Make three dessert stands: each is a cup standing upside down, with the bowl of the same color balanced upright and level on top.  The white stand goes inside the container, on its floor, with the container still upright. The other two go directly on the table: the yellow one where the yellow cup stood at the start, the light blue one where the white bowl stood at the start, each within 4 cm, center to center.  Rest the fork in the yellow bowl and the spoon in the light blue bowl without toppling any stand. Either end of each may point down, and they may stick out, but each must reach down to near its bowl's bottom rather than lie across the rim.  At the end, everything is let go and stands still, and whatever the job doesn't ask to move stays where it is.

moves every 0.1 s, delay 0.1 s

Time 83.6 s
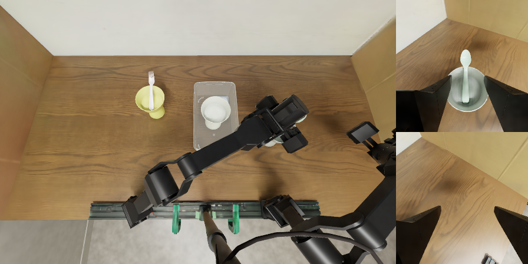C572 R639636281550579535558499419084 L578641306569563537548499412050

hold
hold
hold
hold
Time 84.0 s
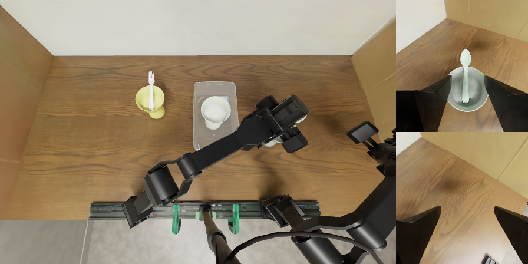C572 R639636281550579535558499419084 L578641305569563537548499412050

hold
hold
hold
hold
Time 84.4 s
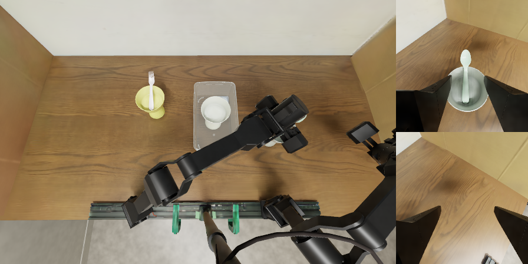C572 R639636281550579535558499419084 L578641305569563537548499412050

done
